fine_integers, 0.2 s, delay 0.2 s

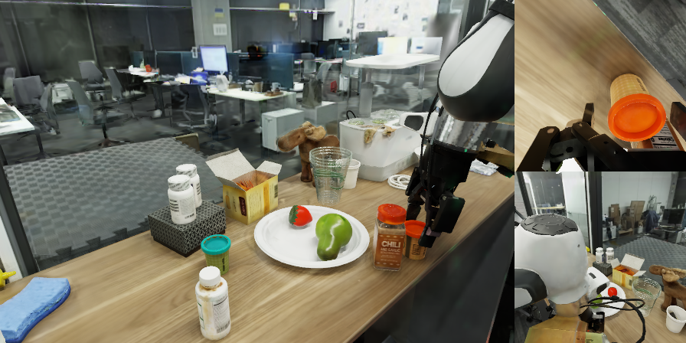R 432 -129 45, 16 15 -98, -60 80 2, 71. Camera 289 432 376, 63 -68 -37, -74 -67 -4
43183,-12882,4492,-9311,27865,1337,7107

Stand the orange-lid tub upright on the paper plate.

43053,-12688,4374,-9230,27881,1001,7128
